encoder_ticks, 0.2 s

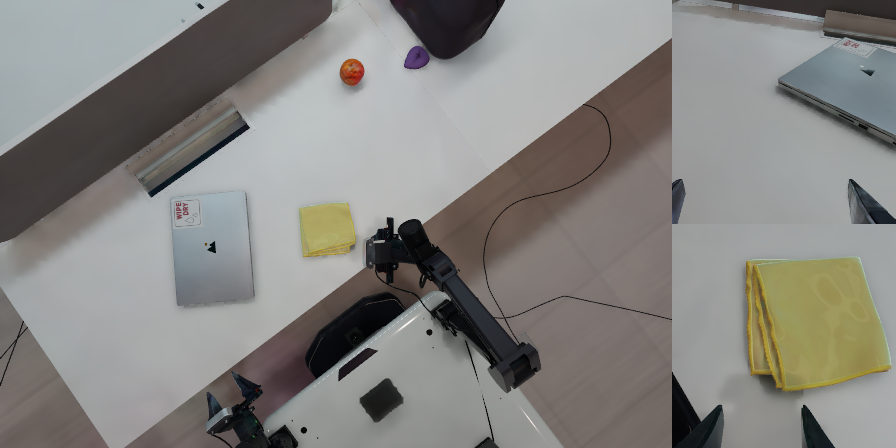R joints -3 70 44 -30 -32 -49, 302 -228 112, 48 51 -71, 80 -60 11, 44. L joints 0 3 0 -10 -2 -8, 241 307 106, 97 3 -25, 7 -99 13, 88. Camera 355 -143 1142, 5 -5 -100, -60 -80 1
2015,2843,2547,1703,1678,1488,44,2045,2081,2053,1935,2023,1956,88

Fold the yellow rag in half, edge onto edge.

2033,2892,2603,1645,1684,1438,40,2045,2081,2053,1935,2023,1956,88
